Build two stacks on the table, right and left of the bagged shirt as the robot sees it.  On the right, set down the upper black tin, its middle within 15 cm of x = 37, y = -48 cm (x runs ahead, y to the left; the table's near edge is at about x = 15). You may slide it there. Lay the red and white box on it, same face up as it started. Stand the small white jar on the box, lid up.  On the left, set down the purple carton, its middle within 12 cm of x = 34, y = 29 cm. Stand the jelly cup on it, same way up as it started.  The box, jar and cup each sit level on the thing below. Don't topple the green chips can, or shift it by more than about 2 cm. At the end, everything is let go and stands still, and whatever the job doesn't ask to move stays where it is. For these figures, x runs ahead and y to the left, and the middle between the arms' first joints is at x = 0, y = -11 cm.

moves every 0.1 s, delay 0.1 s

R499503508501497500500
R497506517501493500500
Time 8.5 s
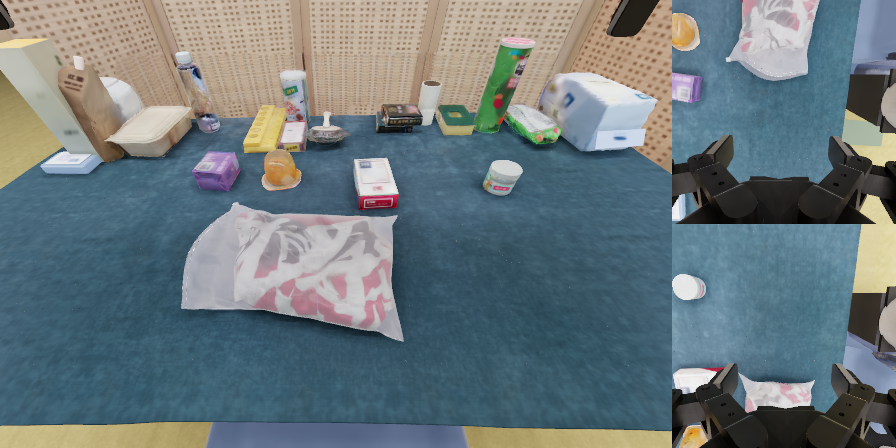C546 R558517304500600497501497400085e561428190 L433513304502600500504500400085e436429185

R495511531502488500500
R493516542502483500500
R493516541501484500500
R493518544501483500500
R494519547501482499500
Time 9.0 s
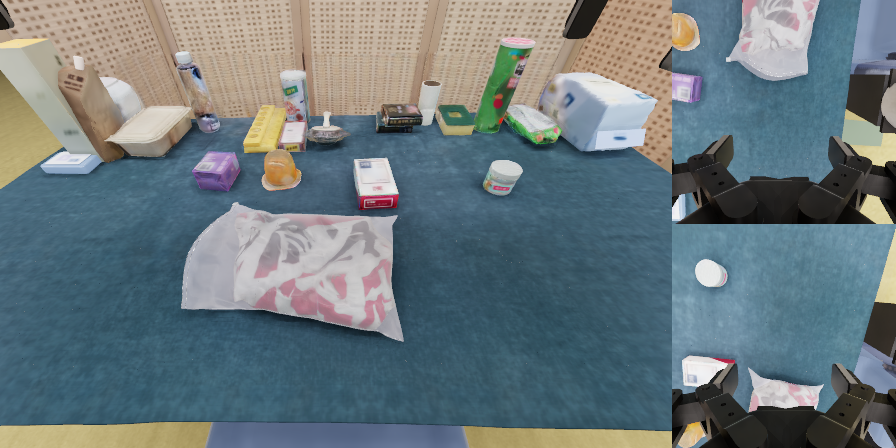C546 R556520315499600501517501401085e562425199 L433513304502600500504500400085e436429185

R495518546502482499500
R495519548502481499500
R495519549502481498500
R496518547502482498500
R495519549502481498500
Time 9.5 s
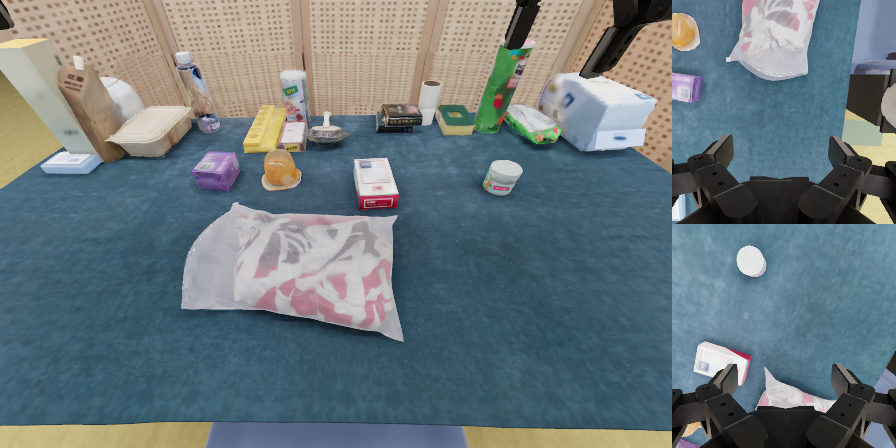C546 R553525330499600505537505407085e562421215 L433513304502600500504500400085e436429185

R495520550502480498500
R495519548502481498500
R495520549502481498500
R495520551502481497500
R495519548502482497500
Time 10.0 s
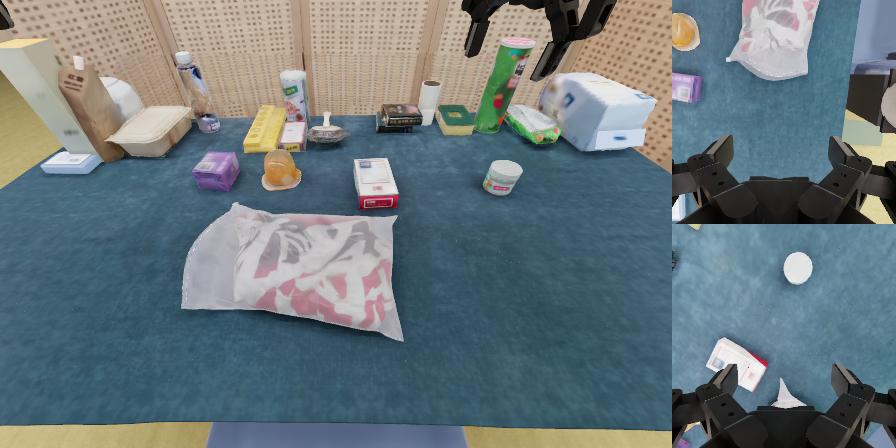C546 R551531345499600507557507418085e560422231 L433513304502600500504500400085e436429185

R494520550503481497500
R494520551503480497500
R494519548503482498500
R494520550503482497500
R493520551503481497500
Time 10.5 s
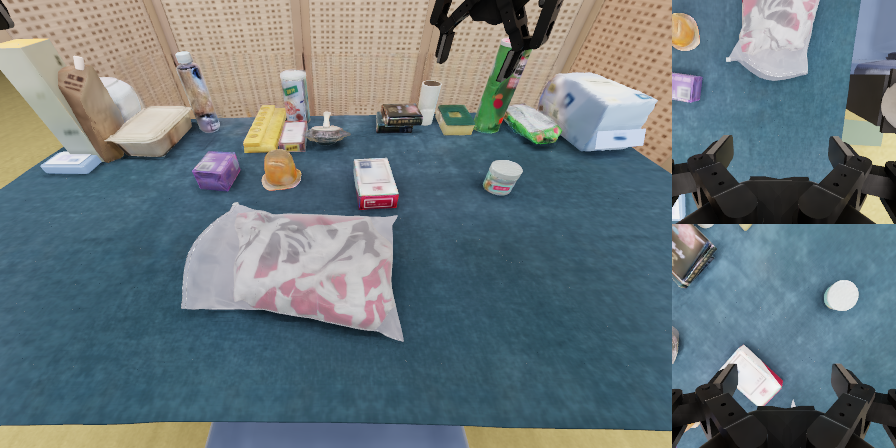C546 R548536361500599511574508433085e558425247 L433513304502600500504500400085e436429185

R493520549503482497500
R492520550503481497500
R491521552503481497500
R491520549503482497500
R491521551503481497500
